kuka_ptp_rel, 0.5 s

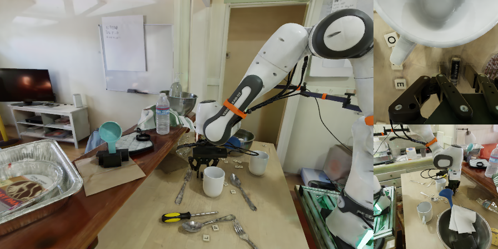R joints -2 22 -9 -129 7 151 54, 532 -102 15, 0 1 -100, 94 33 0, 40. Camera 411 593 516, 27 -90 -34, -96 -29 3

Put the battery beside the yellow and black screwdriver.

PTP_REL {A1 -0.05, A2 -0.12, A3 0.05, A4 -0.14, A5 0.01, A6 0.08, A7 -0.37}
GRIP(0.0)
